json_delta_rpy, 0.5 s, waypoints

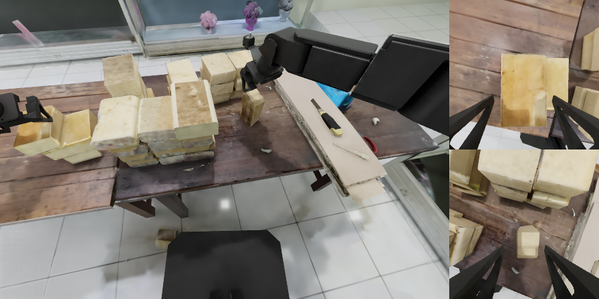R 686 -91 166, 30 19 -93, 54 -84 0, 70. L 525 549 166, 35 13 -93, 36 -93 0, 99. Base. Camera 215 25 545, 51 -3 -86, -2 -100 2

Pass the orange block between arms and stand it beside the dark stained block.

{"right": {"position": {"x": 2.3, "y": -2.2, "z": 8.4}, "rotation": {"roll": 0.3, "pitch": -0.6, "yaw": -0.2}}, "left": {"position": {"x": 0.5, "y": 0.1, "z": 0.8}, "grip": 1.00}}
